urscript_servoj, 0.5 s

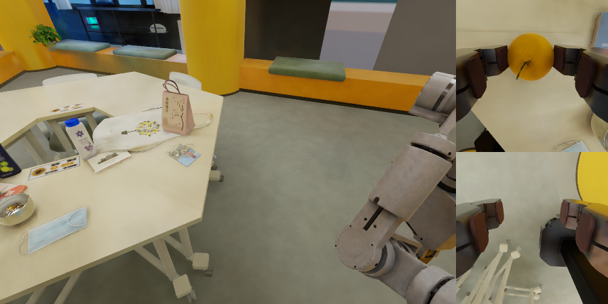R joints 154 -108 -63 -99 120 -142 -144, 360 -441 63, 1 0 -100, -100 -1 -1, 101. L joints -124 -44 68 -83 -17 125 -53, 341 941 65, 1 18 -98, 100 -8 0, 71. Torso joints 193. Base. Camera 60 0 677, 78 0 -63, 0 -100 -1
servoj([2.6852, -1.8805, -1.0955, -1.7236, 2.1013, -2.4751, -2.5056]) # right
rq_move(0) # right
servoj([-2.1572, -0.7648, 1.1837, -1.4508, -0.2986, 2.1902, -0.9252]) # left
rq_move(78) # left
set_torso([0.193])
set_base([0.000, 0.000, 0.0000])

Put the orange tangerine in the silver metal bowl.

servoj([-2.4564, -0.9220, 1.5403, -1.3908, -0.3702, 2.2234, -0.9094]) # left
rq_move(79) # left
set_base([0.000, 0.000, 0.0012])
